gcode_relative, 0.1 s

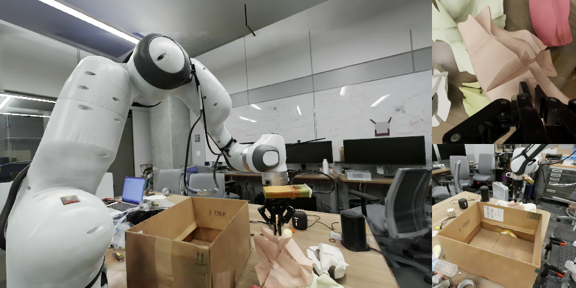R 552 -185 230, 1 0 -100, -58 81 -1, 8. Camera -91 -386 538, 82 57 3, 57 -82 -6

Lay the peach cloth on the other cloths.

G91 G1 X5.9 Y0.5 Z-13.0 A0.0 B0.0 C0.0 S0.2
